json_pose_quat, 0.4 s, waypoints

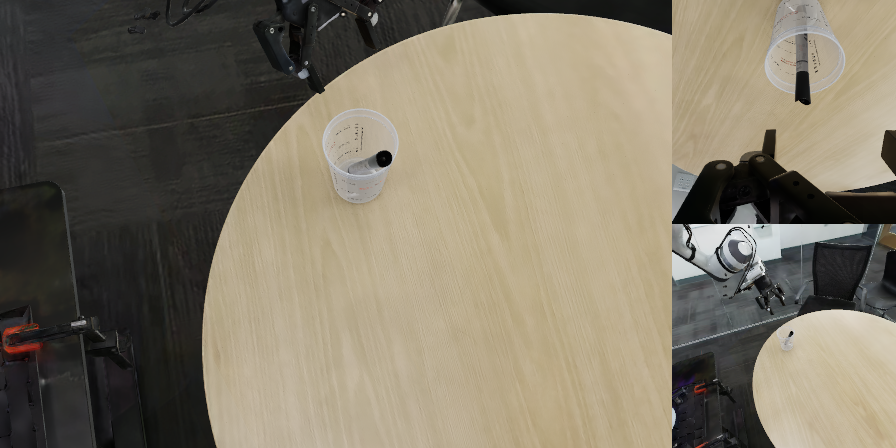R 546 289 234, 27 -46 -85, 88 47 2, 78. Camera 413 -234 1114, 9 36 -93, 97 -23 0
{"arm": {"position": [0.546, 0.289, 0.234], "rotation": [0.243, 0.495, 0.823, -0.135], "gripper": 0.078}}

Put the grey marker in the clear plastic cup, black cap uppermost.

{"arm": {"position": [0.543, 0.282, 0.242], "rotation": [0.244, 0.490, 0.824, -0.147], "gripper": 0.089}}
